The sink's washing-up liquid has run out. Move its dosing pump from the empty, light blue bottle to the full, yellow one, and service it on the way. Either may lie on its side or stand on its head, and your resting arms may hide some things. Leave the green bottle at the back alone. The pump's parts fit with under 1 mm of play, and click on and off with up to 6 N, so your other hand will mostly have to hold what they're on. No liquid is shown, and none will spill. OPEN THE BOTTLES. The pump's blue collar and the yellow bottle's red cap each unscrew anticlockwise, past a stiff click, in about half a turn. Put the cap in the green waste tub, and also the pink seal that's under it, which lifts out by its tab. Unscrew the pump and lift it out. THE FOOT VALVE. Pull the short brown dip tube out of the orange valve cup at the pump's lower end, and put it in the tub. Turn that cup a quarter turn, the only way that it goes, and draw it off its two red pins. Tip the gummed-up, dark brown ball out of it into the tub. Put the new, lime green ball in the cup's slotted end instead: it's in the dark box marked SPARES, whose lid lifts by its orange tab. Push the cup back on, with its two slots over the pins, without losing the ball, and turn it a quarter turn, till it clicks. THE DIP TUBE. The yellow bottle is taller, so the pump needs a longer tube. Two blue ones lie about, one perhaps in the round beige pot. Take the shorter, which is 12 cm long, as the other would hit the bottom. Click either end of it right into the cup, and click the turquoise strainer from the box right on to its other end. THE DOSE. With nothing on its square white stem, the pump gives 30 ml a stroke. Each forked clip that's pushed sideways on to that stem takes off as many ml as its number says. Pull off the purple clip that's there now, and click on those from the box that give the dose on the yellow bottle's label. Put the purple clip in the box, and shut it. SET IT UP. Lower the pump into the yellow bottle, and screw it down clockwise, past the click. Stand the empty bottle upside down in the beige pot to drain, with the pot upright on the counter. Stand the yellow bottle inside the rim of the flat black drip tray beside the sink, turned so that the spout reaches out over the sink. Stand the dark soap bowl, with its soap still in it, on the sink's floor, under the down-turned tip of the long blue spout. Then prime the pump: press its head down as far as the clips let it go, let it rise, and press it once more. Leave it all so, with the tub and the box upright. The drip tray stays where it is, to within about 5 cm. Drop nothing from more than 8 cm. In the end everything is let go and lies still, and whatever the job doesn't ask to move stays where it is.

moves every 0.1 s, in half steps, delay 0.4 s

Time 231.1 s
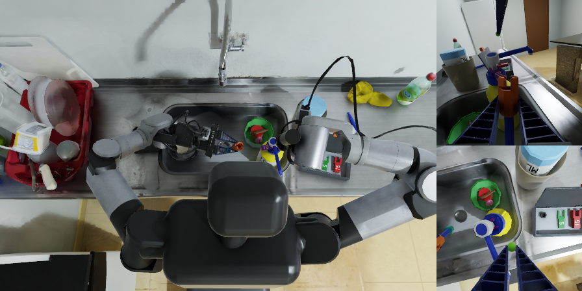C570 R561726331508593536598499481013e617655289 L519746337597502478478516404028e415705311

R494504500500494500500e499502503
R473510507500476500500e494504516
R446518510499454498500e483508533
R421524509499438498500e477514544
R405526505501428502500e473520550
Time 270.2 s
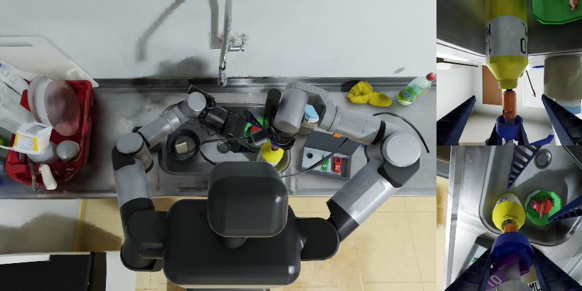C570 R552738340500600502466499594056e605664308 L539752345584545471533500595102e436710319

R499526498
R499524498
R499522498
R501520497
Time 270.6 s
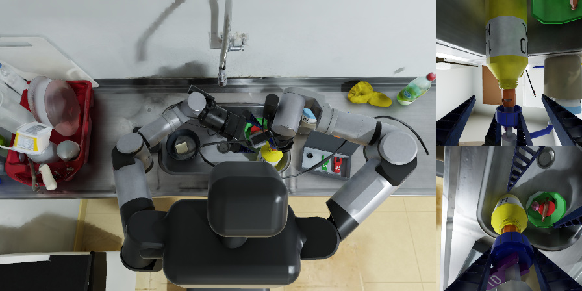C570 R552744340500600501466499594056e605666308 L539752345584545471533500595102e436710319

R501518497
R499518498
R499516498
R500514500
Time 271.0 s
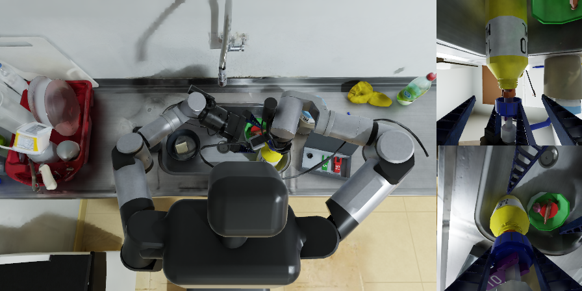C570 R552748340500600501466499594056e605668309 L539752345584545471533500595102e436710319

R500514500
R499512498
R499510498
R499508498
